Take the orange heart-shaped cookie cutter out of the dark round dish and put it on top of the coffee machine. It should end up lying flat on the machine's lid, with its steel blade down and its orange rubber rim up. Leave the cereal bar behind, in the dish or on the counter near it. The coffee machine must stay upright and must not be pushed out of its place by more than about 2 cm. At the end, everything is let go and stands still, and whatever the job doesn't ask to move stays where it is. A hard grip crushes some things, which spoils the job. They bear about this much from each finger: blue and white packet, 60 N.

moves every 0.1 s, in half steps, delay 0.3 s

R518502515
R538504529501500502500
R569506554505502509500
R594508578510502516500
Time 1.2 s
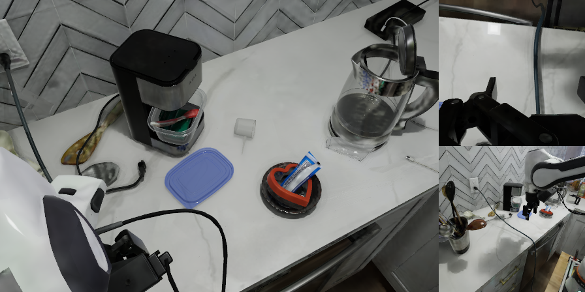C554 R460652293514599500417512445088e516566194

R622510598515502526494
R638512607520504533494
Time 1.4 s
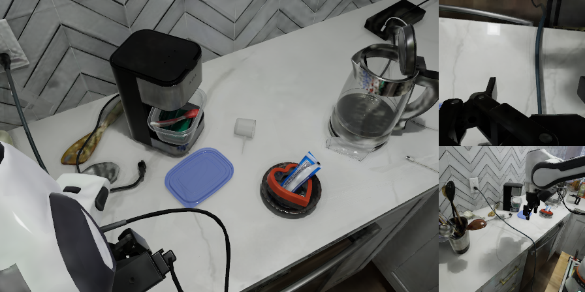C554 R463652295512599500416510446088e517566194

R647510608523504536482
R646510606524504540486
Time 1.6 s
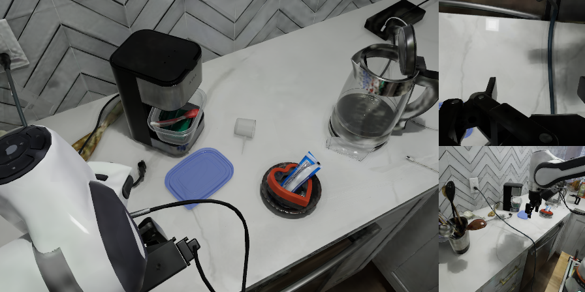C554 R470653303507600502415507448086e518566194

R639510603525504542475
R634512606525504542485
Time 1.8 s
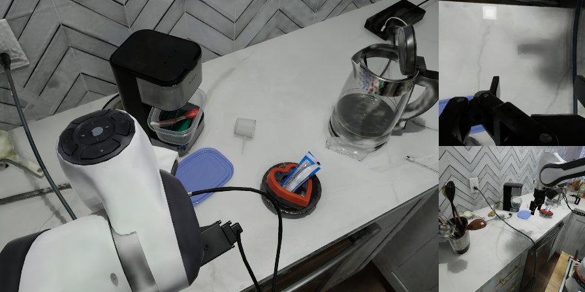C554 R482655312498600507413502450079e520566194

R633520611525506542473
R633526617522506541481
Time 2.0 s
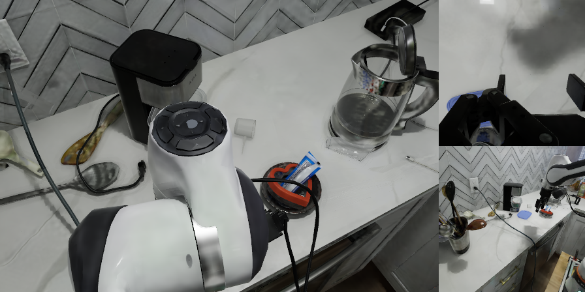C554 R493655320488598513413496451068e522567195

R627534619521504537488
R625538624520504533500
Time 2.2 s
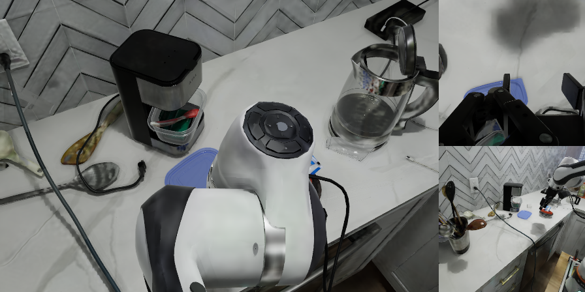C554 R504657327477595520413488453051e525567197

R612542616515502520500
R600544607511500507500
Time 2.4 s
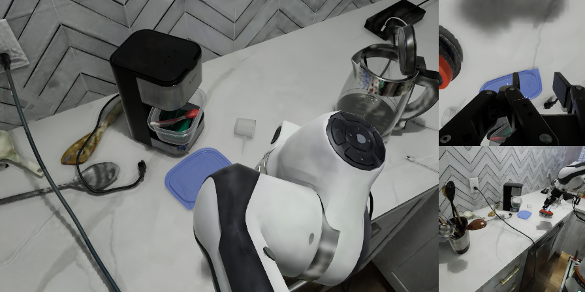C554 R514659333465590525414480454041e527566202

R576538586506498498500
R556530572502496493500
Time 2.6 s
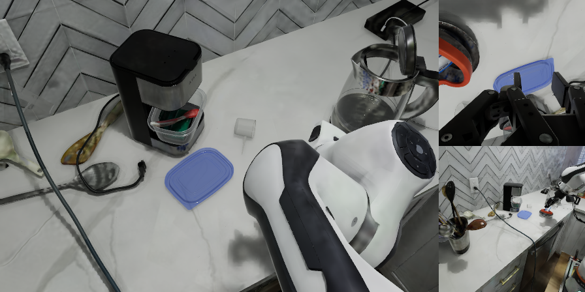C554 R522663340457585530415473455039e526566211

R536518551501496491500
R522508535499496492500
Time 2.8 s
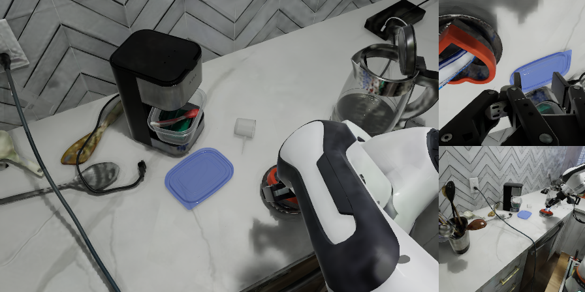C554 R529666346455583533415472455039e522566220

R512500521500496494500
R506492513
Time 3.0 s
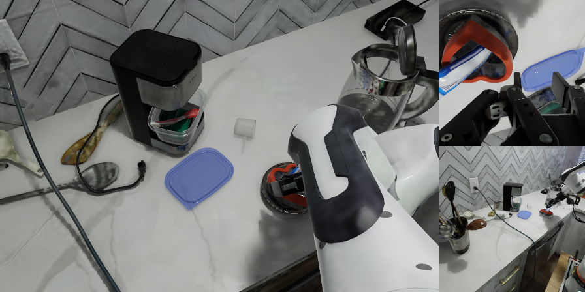C554 R532669350456584533415473455039e517566227

R505488509
R504486507
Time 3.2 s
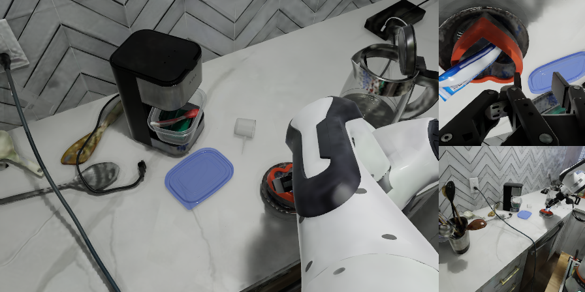C554 R532670351458585532414475455039e514566230

R504488505
R501494504
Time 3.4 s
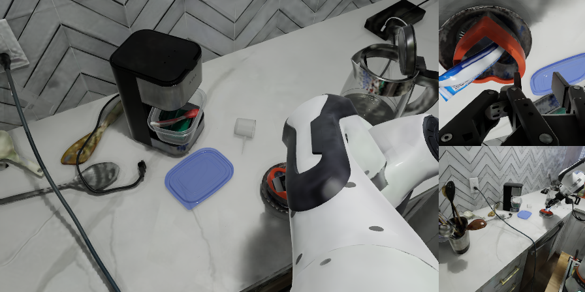C554 R533670352459585532414475455039e513567231

hold
R498502501
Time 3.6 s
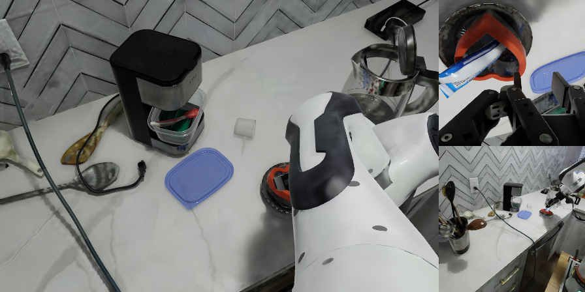C554 R533669352458585532415475454039e513567231

R498504501
hold
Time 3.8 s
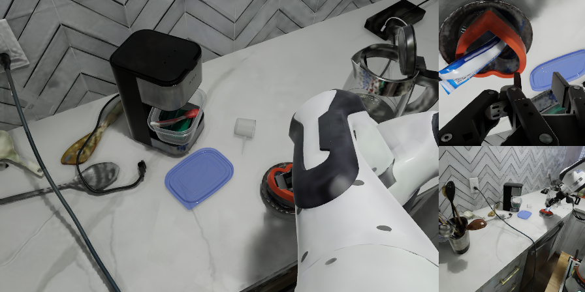C554 R533668352457584532415475453039e513567231

hold
hold
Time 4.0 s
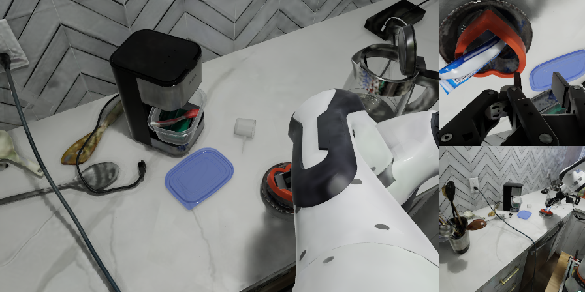C554 R533668352458585532415475453039e513567231

hold
hold
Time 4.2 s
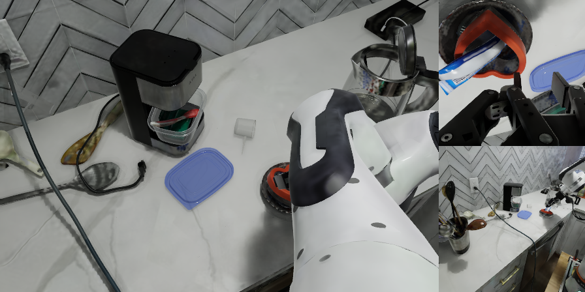C554 R533669352458585532415475453039e512567232

R502512506498500501500
R504524511496500499500
R502542518490500497500
R503556522485500493500
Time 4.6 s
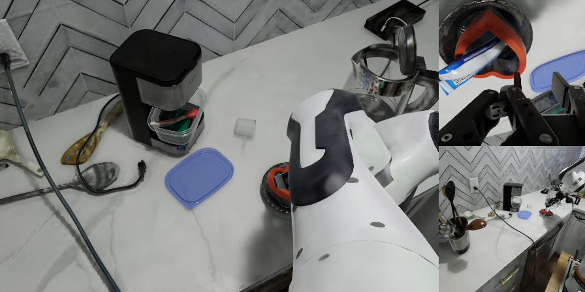C554 R533669352457585532415475453039e512567232

R499564522487500492500
R495566523491500492500
